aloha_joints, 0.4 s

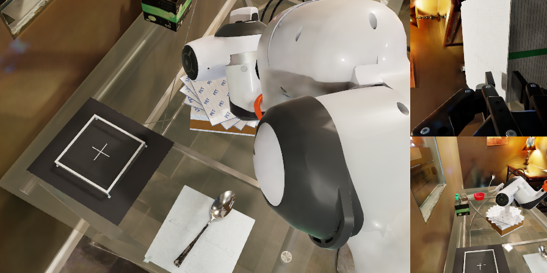R joints 6 41 2 -98 -96 119 48, 749 -88 146, 49 -80 -33, -17 28 -94, 28. Camera 151 201 801, 45 -6 -89, -3 -100 6
[0.113, 0.717, 0.029, -1.717, -1.683, 2.078, 0.845, 0.31]

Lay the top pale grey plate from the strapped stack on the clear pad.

[0.107, 0.717, 0.032, -1.715, -1.677, 2.087, 0.836, 0.13]
